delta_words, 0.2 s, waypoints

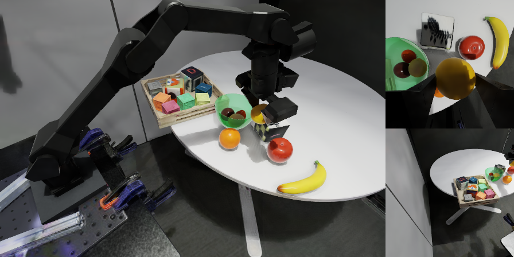R 196 344 411, 23 97 7, 33 -1 -95, 55. Camera 501, 0 70 71, 100 0 0

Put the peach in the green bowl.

R down 14 away 40 ccw 11 tipright 3 close 5
